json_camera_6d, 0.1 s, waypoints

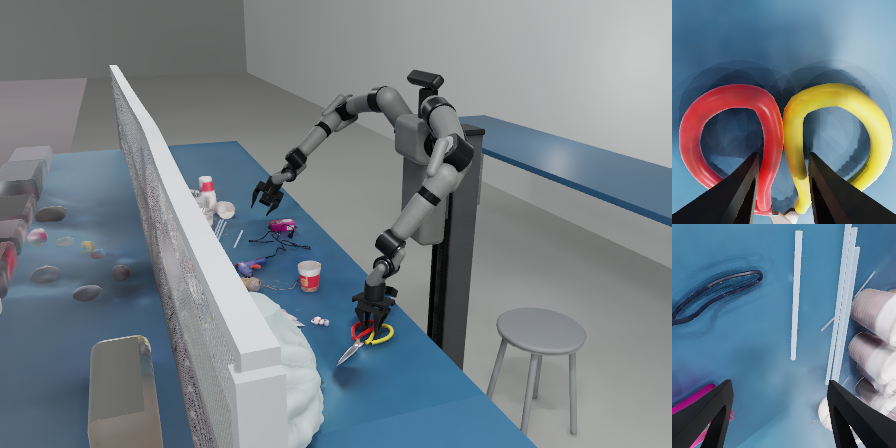R -285 -56 2245, -49 78 39, -87 -47 -15, 59. L 95 288 1624, -7 98 20, 85 17 -50, 32. Camera 843, 0 -94 -34
{"right": {"position": [-0.285, -0.056, 2.245], "rotation": [-0.065, 0.417, -0.906, -0.870, -0.469, -0.153], "gripper": 0.059}, "left": {"position": [0.095, 0.288, 1.624], "rotation": [0.521, -0.137, 0.842, 0.850, 0.165, -0.500], "gripper": 0.032}}

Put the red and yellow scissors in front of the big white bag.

{"right": {"position": [-0.286, -0.056, 2.245], "rotation": [-0.057, 0.422, -0.905, -0.866, -0.471, -0.165], "gripper": 0.060}, "left": {"position": [0.095, 0.292, 1.625], "rotation": [0.521, -0.129, 0.844, 0.850, 0.172, -0.499], "gripper": 0.000}}
